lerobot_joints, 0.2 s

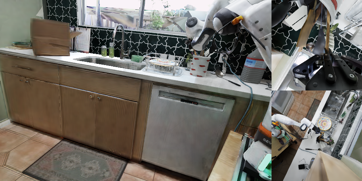R joints 6 37 -62 -89 -41 166 48, 594 613 272, 90 23 -37, -40 78 -49, 5. Camera -715 113 286, 73 59 -35, 66 -75 10
{"j1.pos": 5.8, "j2.pos": 37.5, "j3.pos": -61.6, "j4.pos": -89.4, "j5.pos": -40.5, "j6.pos": 165.8, "j7.pos": 48.2, "grip.pos": 6}

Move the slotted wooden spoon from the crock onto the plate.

{"j1.pos": 5.8, "j2.pos": 37.9, "j3.pos": -62.1, "j4.pos": -89.2, "j5.pos": -40.8, "j6.pos": 166.1, "j7.pos": 48.2, "grip.pos": 0}
